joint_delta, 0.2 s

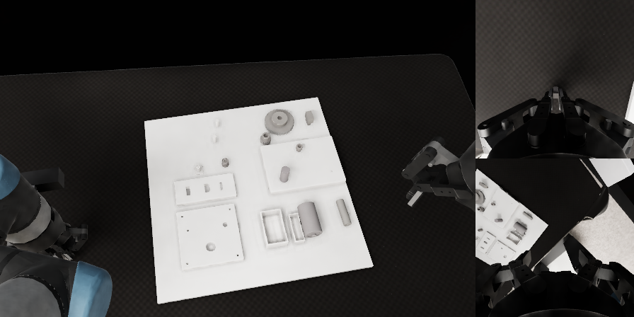R joints -204 -116 117 -90 -90 18, 331 -253 301, -2 0 -100, -67 -74 1, 85. L joints -193 -84 139 -145 -90 -22, 392 297 30, 1 0 -100, 16 -99 0, 9. Camera 153 -8 760, 50 0 -87, -1 -100 0

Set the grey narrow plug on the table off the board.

L500500500500500500522
